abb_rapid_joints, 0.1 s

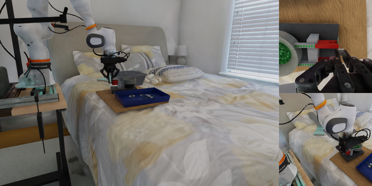R joints -36 15 20 -150 -4 164 -95, 422 -95 103, 2 7 -100, -99 15 -1, 15. Camera 164 -1309 344, 35 90 -25, 93 -36 0
MoveAbsJ [-35.8,15.0,19.5,-149.5,-4.0,163.6,-95.1], vmax, fine, tool0;
g_MoveTo 15.3;

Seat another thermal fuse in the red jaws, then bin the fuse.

MoveAbsJ [-40.9,6.2,26.0,-159.1,5.2,165.3,-102.0], vmax, fine, tool0;
g_MoveTo 0.0;
